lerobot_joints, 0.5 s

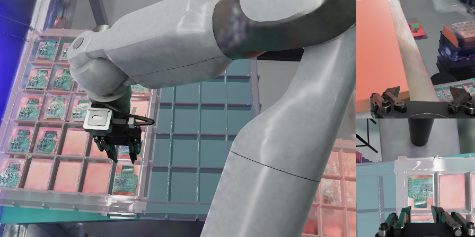R joints 60 70 -106 108 19 16 -54, 350 -52 99, -12 0 -99, 8 100 -1, 37. L joints 35 75 -7 -115 -135 26 33, 416 321 545, 77 -25 -59, -29 -96 2, 89. Camera 7 -195 902, 48 3 -87, 0 -100 -3
{"right_j1.pos": 59.6, "right_j2.pos": 69.7, "right_j3.pos": -105.9, "right_j4.pos": 107.9, "right_j5.pos": 19.2, "right_j6.pos": 16.5, "right_j7.pos": -54.3, "right_grip.pos": 41, "left_j1.pos": 34.6, "left_j2.pos": 74.6, "left_j3.pos": -7.5, "left_j4.pos": -115.0, "left_j5.pos": -135.4, "left_j6.pos": 25.7, "left_j7.pos": 33.5, "left_grip.pos": 100}

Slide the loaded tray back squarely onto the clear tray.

{"right_j1.pos": 60.1, "right_j2.pos": 69.1, "right_j3.pos": -106.9, "right_j4.pos": 107.8, "right_j5.pos": 14.4, "right_j6.pos": 13.0, "right_j7.pos": -52.9, "right_grip.pos": 42, "left_j1.pos": 34.6, "left_j2.pos": 74.6, "left_j3.pos": -7.5, "left_j4.pos": -115.0, "left_j5.pos": -135.4, "left_j6.pos": 25.7, "left_j7.pos": 33.5, "left_grip.pos": 100}
